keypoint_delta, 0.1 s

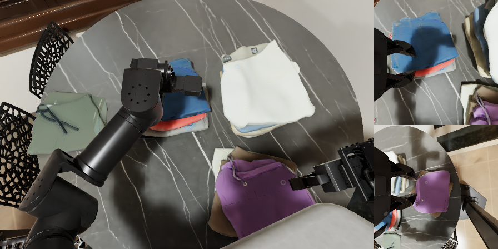R 289 617 128, -12 99 10, -95 -9 -30, 45. L -89 726 385, 1 99 10, -7 10 -99, 46. Camera 844, 0 91 42, 100 0 0

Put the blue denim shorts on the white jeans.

R500500500504500501495500498 L501500497500499505498500496
